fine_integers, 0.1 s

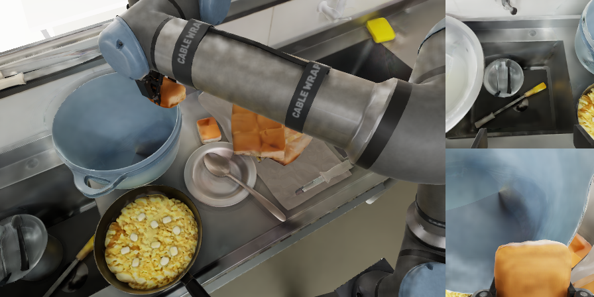R 638 -96 268, -7 7 -100, 51 -85 -9, 59. L 379 407 432, 47 -1 -88, -1 -100 1, 88. Camera 152 5 798, 46 -24 -86, -47 -88 0
63834,-9634,26791,-29470,-8167,692,5887,37873,40747,43159,30347,-92,7663,8758

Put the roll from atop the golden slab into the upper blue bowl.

64423,-7556,25998,-29704,-6996,785,5821,37874,40748,43162,30347,-92,7664,8760
